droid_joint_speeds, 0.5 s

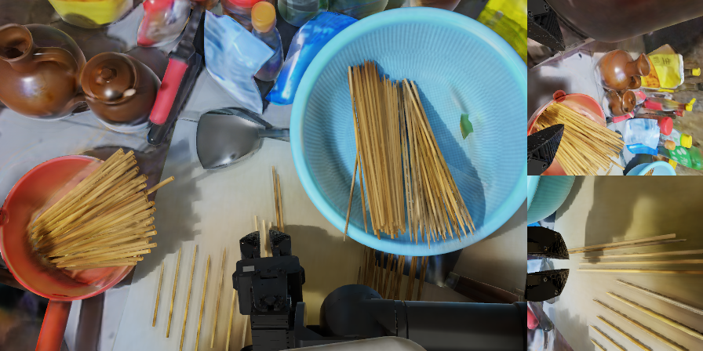R joints -46 -24 97 -115 87 -4 84, 323 49 54, 57 11 -82, -20 98 -1, 12. L joints 33 7 60 -139 0 45 -76, 265 451 210, 74 -29 -60, -36 -93 1, 92. Camera 152 30 1093, 24 3 -97, 12 -99 0

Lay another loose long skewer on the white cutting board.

[-0.24, -0.05, -0.26, -0.11, -0.72, -0.27, 0.24, 0.86, 0.00, 0.00, 0.00, 0.00, 0.00, 0.00, 0.00, 0.00]
